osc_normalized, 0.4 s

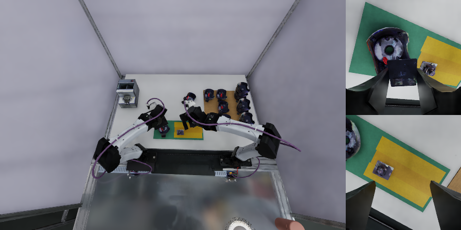R 212 -8 145, 56 36 -74, 50 -87 -5, 87. L 209 171 102, 51 -7 -86, 38 -88 30, 41. Camera -182 57 966, 47 5 -88, 4 -100 -3

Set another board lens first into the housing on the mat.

[-0.001, 0.002, 0.000, 0.000, 0.000, 0.000, -0.99, 0.012, -0.009, -0.182, 0.134, 0.192, -0.003, 0.36]
